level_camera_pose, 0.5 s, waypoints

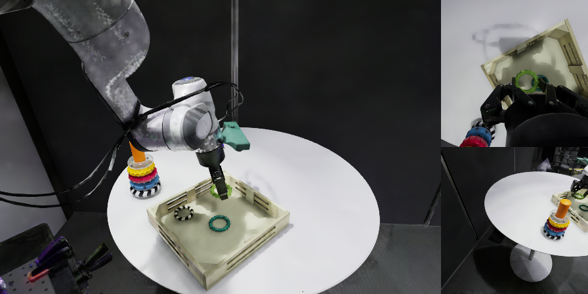R -5 488 613, 22 97 7, 21 2 -98, 65. Camera 568, -1 49 87, 100 2 0
R499622403522597507521502402065

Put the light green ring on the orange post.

R453588421528596499498500400043
